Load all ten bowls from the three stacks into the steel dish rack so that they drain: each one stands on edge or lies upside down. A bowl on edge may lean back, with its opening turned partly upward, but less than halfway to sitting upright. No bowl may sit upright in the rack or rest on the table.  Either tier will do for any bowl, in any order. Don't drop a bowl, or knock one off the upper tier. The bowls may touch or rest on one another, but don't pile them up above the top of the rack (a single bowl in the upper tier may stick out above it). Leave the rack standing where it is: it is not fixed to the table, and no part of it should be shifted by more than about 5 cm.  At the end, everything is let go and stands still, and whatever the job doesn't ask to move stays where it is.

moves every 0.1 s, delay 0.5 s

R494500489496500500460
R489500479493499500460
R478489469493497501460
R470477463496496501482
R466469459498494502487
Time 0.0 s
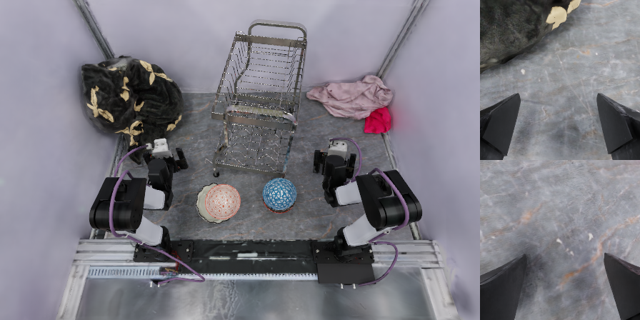C561 R587730378532539587595480474088 L424722384489524596599496513089

R467469455497494502500
R468471453497492502500
R466470453497491502500
R463466457498488503500
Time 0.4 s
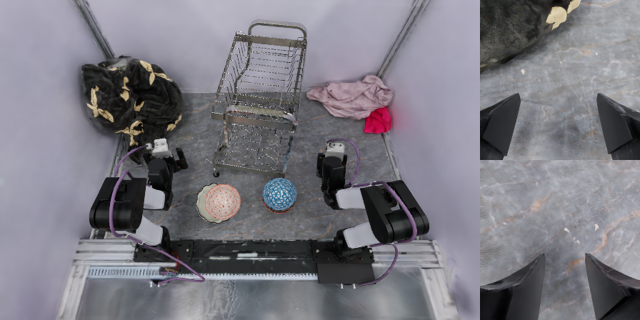C561 R581728374527542587596481479041 L424722384489524596599496513089

R462463460499487504500
R458467461498486504500
R453472462497485504500
R444476464493484504500
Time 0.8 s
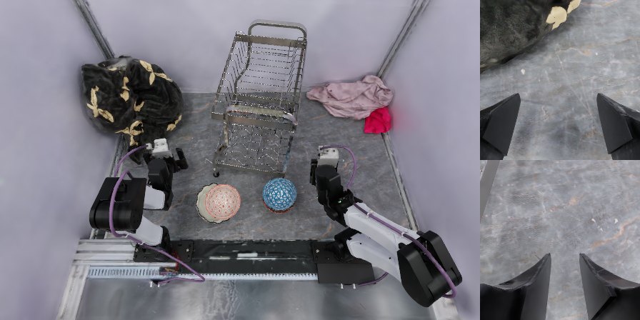C561 R566715362511539592599487494032 L424722384489524596599496513089

R438479467491484504500
R432483473486486503500
R427485477483487503500
R424486485481489503500
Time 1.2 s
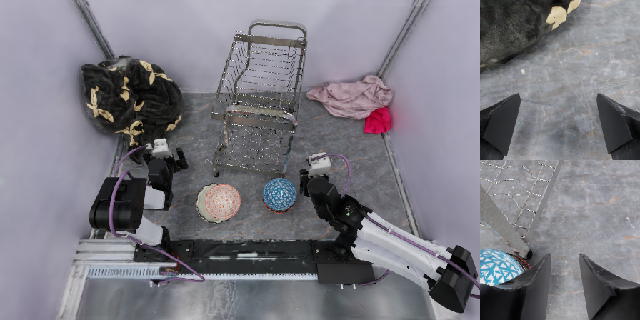C561 R549704349487538592598494516032 L424722384489524596599496513089

R421486488479490504500
R424486491480491505500
R426487492481492505500
R440489494485494505500
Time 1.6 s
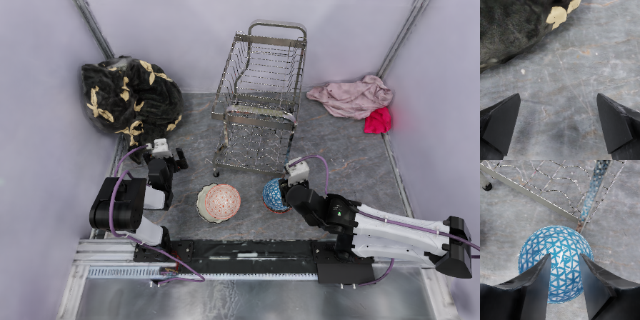C561 R528700339468547582593498537032 L424722384489524596599496513089

R451489497489496504500
R472490498493498503500
R485490499496499503500
R495491498
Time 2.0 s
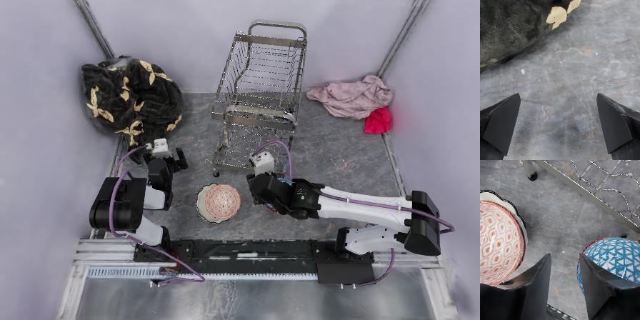C561 R503698337460562568589506546032 L424722384489524596599496513089

R497491499
R497490500
R498490501
R497490501
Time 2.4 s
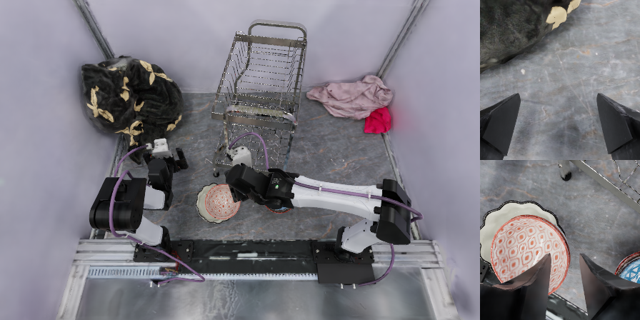C561 R489698337456568558586514549032 L424722384489524596599496513089

R497491501
R499494500
R500498500
hold
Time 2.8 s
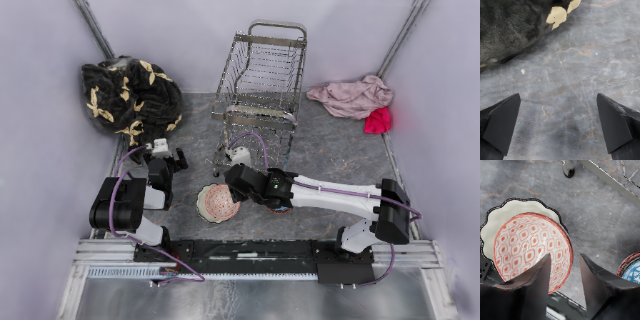C561 R489698336456569557586515549032 L424722384489524596599496513089

hold
R500502502502500502500
R498505504504500504500
R499511504505501505500
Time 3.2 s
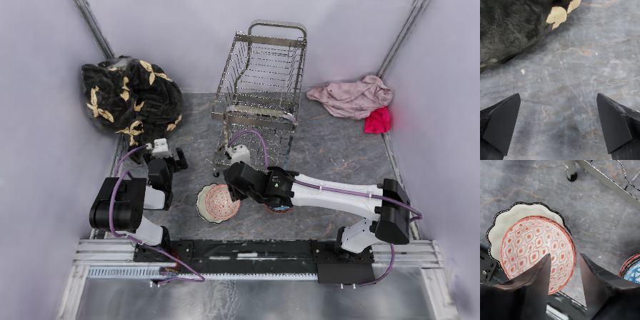C561 R488695336455568557586516549032 L424722384489524596599496513089

R502517504505501505500
R503521504505501504500
R501521505505501504500
R501522504504501502500
R503524504504501500500
R503518504503501499500
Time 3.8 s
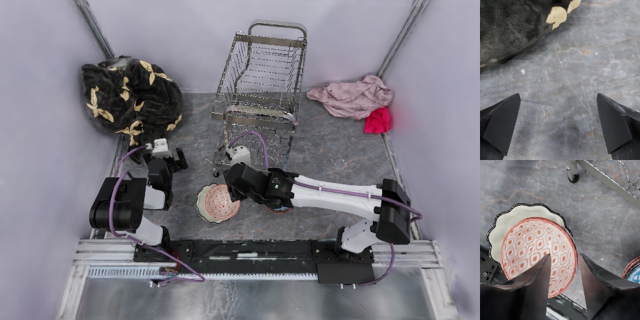C561 R488697336453567558585518549032 L424722384489524596599496513089

R503514504503501499500
R502510504503500499500
R502510504503500499500
R504512503503500498500
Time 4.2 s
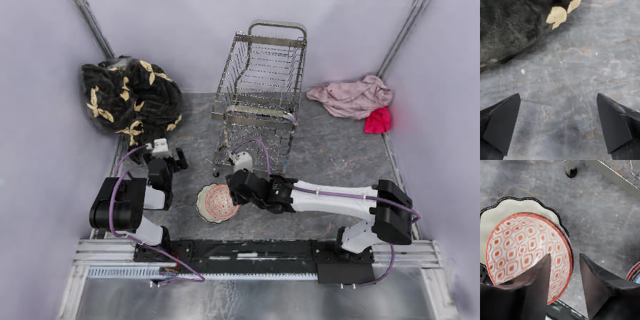C561 R488704336452566558585519549032 L424722384489524596599496513089

R505512502502500497500
R505510502502500497500
R502505502
R500503502501501499468
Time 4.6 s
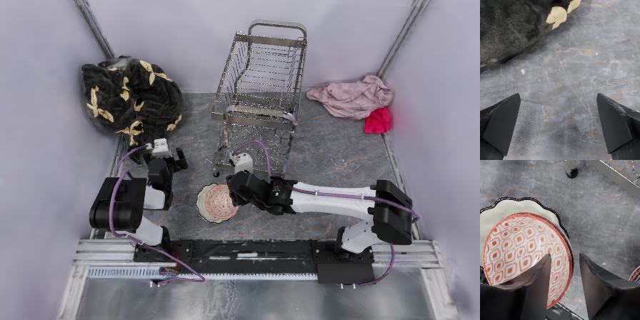C561 R488705336451565559585520549032 L424722384489524596599496513089

R500503501500501499468
R501502500500500499480
R501502500500500499493
R501503500500500499493
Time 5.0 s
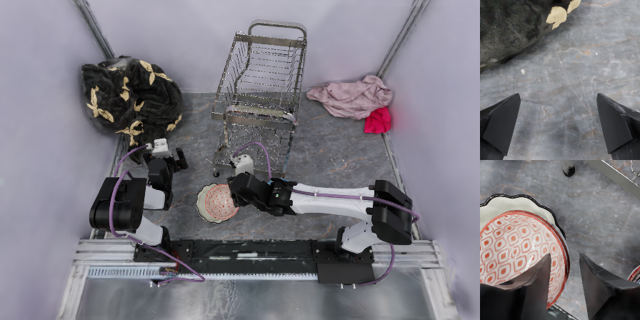C561 R489707337452564560585518549032 L424722384489524596599496513089

R501502500500500499492
R501502500
R501502500
R501502500
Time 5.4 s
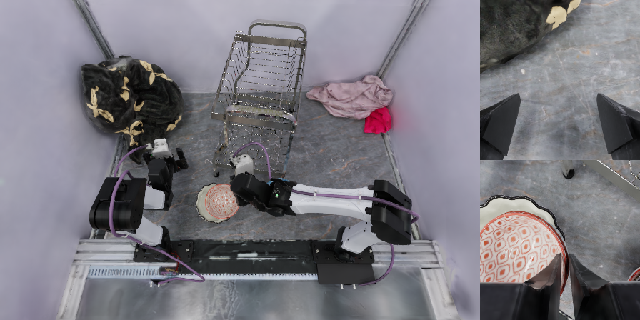C561 R489707337452564560585518549008 L424722384489524596599496513089

R501502500
R505498499499501497492
R509494497498501494492
R509481497498501494492
R509468496498501494492
R509456497499501496493
R505444499
R495433501502501506493
R487425503503501512493
R484434503503501514493
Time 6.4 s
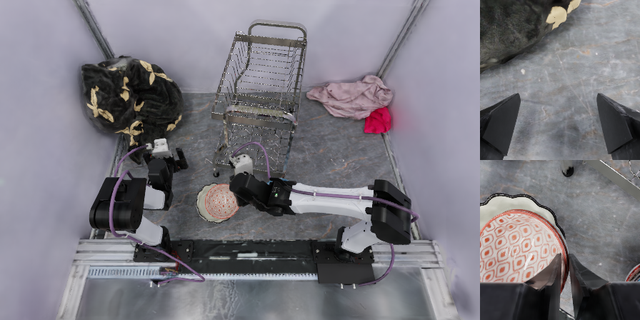C561 R490707336454566559586515549008 L424722384489524596599496513089

R485447502503501514493
R488460501503501513493
R490466500502501512493
R488465500502500513493
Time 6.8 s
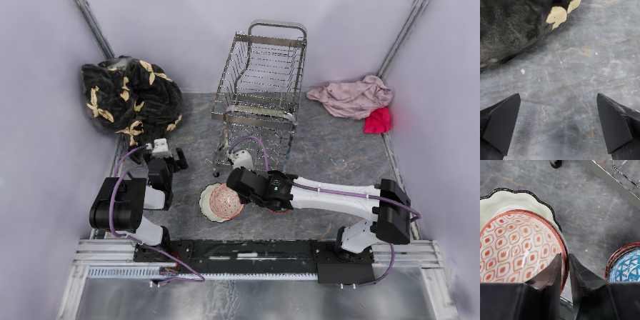C561 R493700336461572558587507549008 L424722384489524596599496513089

R487464501502500513493
R487465501502500513493
R488467500502500513493
R492475499502500510493
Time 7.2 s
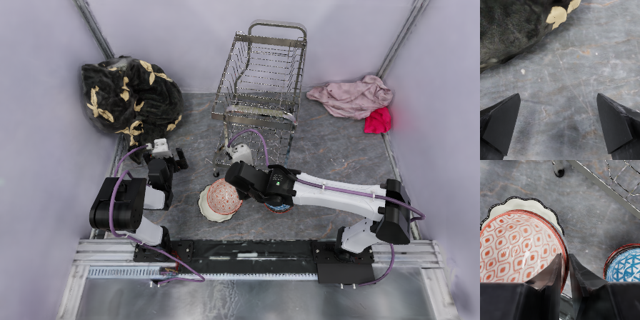C561 R492694336461571559587508549008 L424722384489524596599496513089

R495485499501500507493
R495492499500500505493
R495497500
R496500500
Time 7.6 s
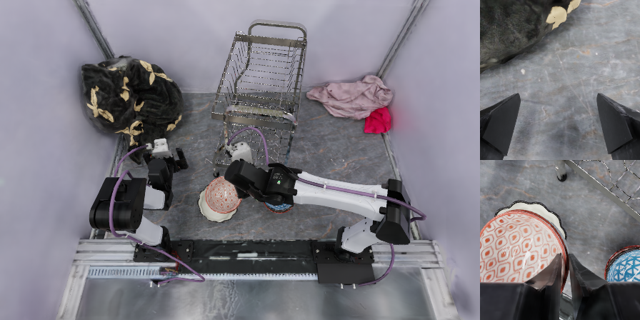C561 R491691337458569559587510549008 L424722384489524596599496513089

R497501500
R498502500
R498502500
R499502500
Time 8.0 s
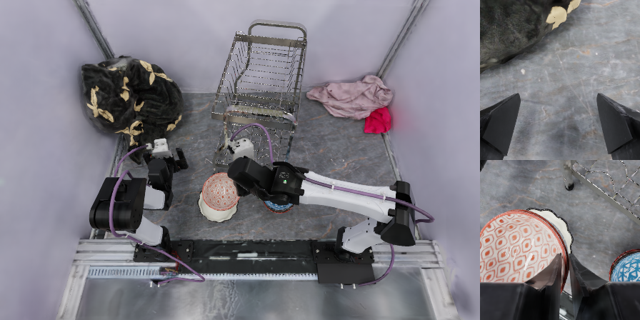C561 R490685336454565561586515549008 L424722384489524596599496513089

R500503500
R500503500
R500502500
R500502500
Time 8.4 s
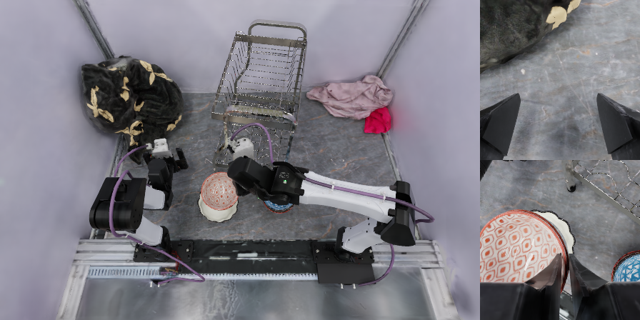C561 R489685337453564561586516549008 L424722384489524596599496513089

R500502501
R500502500
R500502500
R500502500
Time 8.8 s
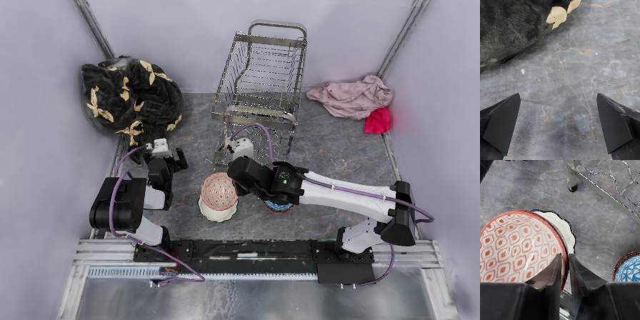C561 R489685336453564560585517549008 L424722384489524596599496513089

R516504497502493492493
R532506494504485486493
R556506492506478479493
R579507490508473475493
R597510491510471471493
R603514491511468469493
R600517492513467468493
R596520493515467468493
R584520498518468469493
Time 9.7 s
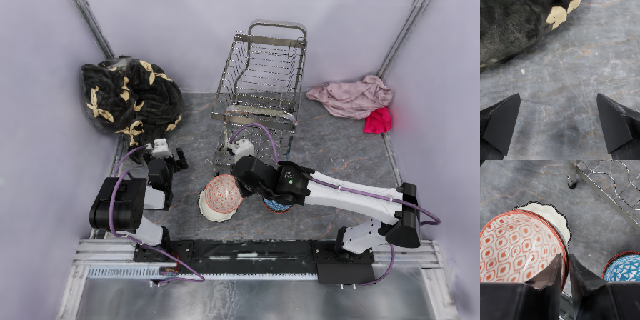C561 R494683335450565557580510560008 L424722384489524596599496513089

R573518503520469471493
R558515513522472473493
R546513522523475476493
R533508534527476477493
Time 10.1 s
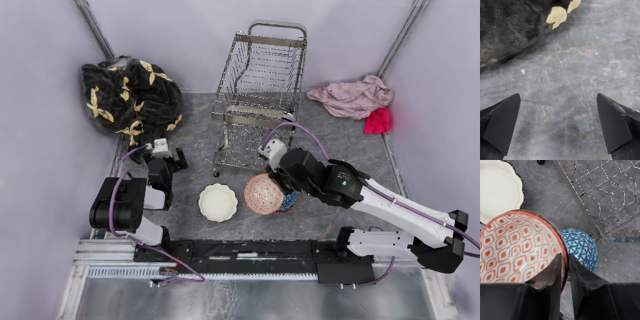C561 R518679335448565555566490574008 L424722384489524596599496513089

R523501545530476479493
R515490561536475481493
R512480573541475483493
R509481578541475484493
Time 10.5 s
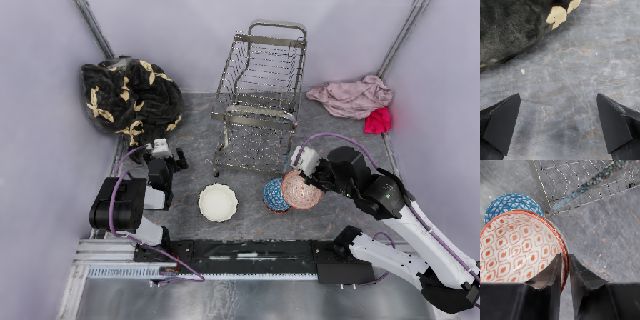C561 R546676340451561563546457578008 L424722384489524596599496513089

R506485578539476485493
R500489570535477486493
R497490562533478488493
R493483554534480488493
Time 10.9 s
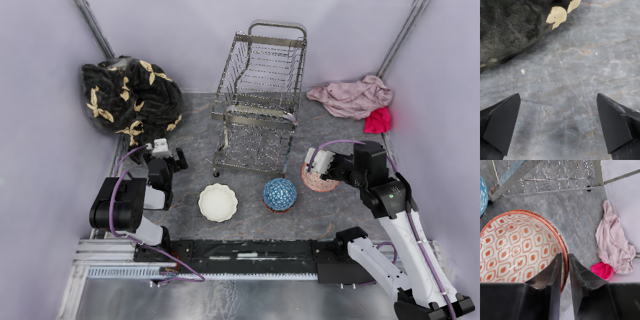C561 R559675353455551573530432567008 L424722384489524596599496513089

R492480551535482489493
R488482547533486489493
R486484545531488489493
R482486540529491490493
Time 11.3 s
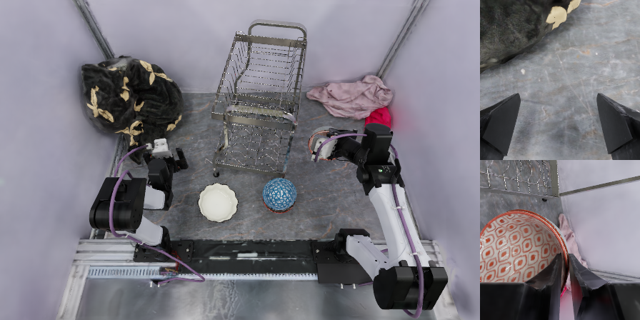C561 R565674377450537578513414549008 L424722384489524596599496513089

R477485538528493491493
R469482533527494492493
R467477531527497493493
R466473529527500495493
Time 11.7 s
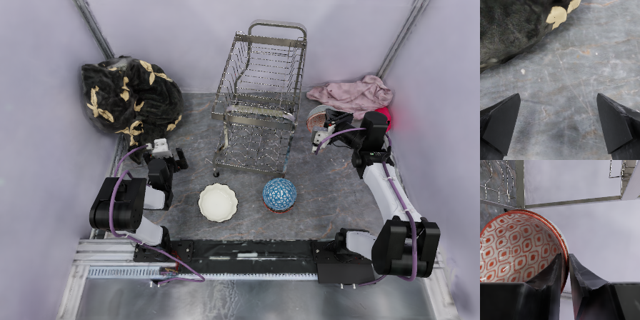C561 R565672394442521579503404528008 L424722384489524596599496513089

R466470529527503496493
R462476527525504498493
R458483524522505499493
R460490521519506500493
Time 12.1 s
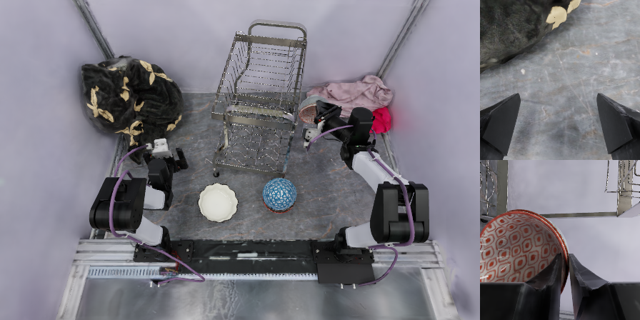C561 R558676406438513577498401515008 L424722384489524596599496513089

R463495519517507500493
R470497517515507501493
R476497517515508501493
R481498514513507500493
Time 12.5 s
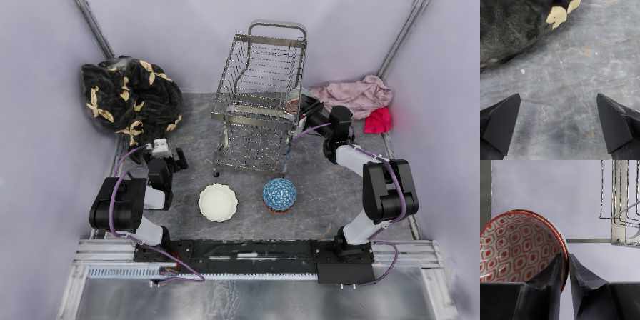C561 R545678414437504578497400503008 L424722384489524596599496513089

R482499512512506500493
R490491507511504500493
R496482504512503500493
R502476501512503500493
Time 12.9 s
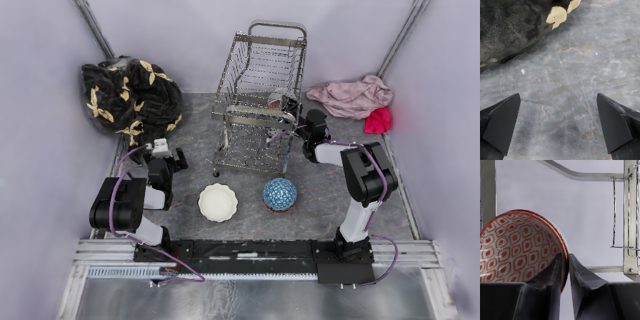C561 R531685420438501579498400500008 L424722384489524596599496513089

R503472501512503500493
R502474500512502499493
R501476499511501499493
R501478499510501499493
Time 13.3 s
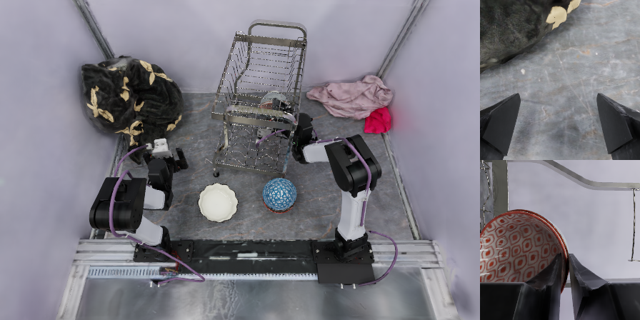C561 R525692424441501581498400499008 L424722384489524596599496513089

R500482499508500499493
R500488499505500499493
R500493499503500499493
R500498499
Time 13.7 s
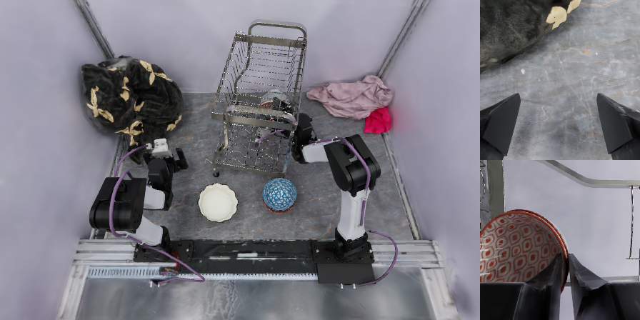C561 R525691424442499582498400497008 L424722384489524596599496513089

hold
hold
hold
R502505500495499501493
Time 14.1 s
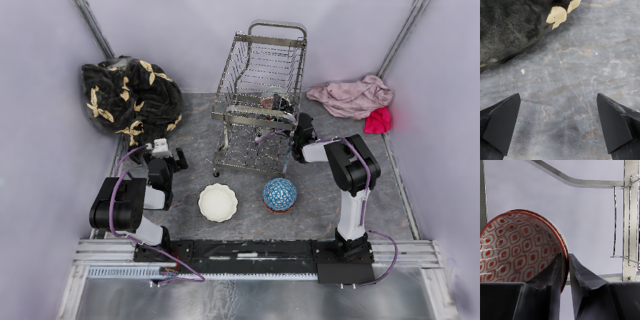C561 R525687424443493582497401489008 L424722384489524596599496513089

R504509502492498502493
R505516506492498502493
R505522509493498502493
R506523511496499501493
R507528513497499501493
R506534511
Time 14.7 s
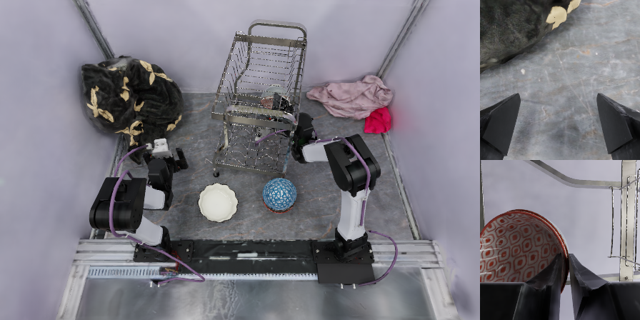C561 R525686424443492582497401489008 L424722384489524596599496513089

R505535508498499500493
R504531505
R504527502499499501493
R503528498495499501493
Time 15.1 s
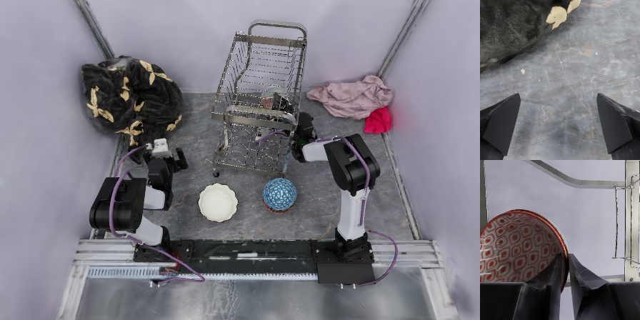C561 R525688426442493581498400490008 L424722384489524596599496513089

R503531495491500501493
R503529494488499502493
R503530492485499502493
R503530492482499502493
